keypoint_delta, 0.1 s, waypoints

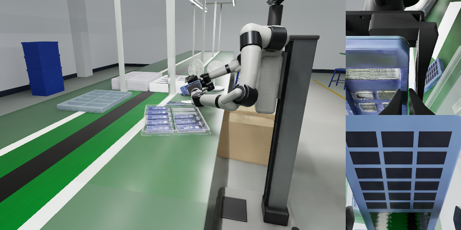R 99 313 1440, -51 13 -85, -41 -91 10, 78. L 131 325 1407, 2 11 99, 40 91 -11, 5. Camera 477, 0 32 95, 100 0 0

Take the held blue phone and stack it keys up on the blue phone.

R500501498472441508525558495 L499498500499496500503505499
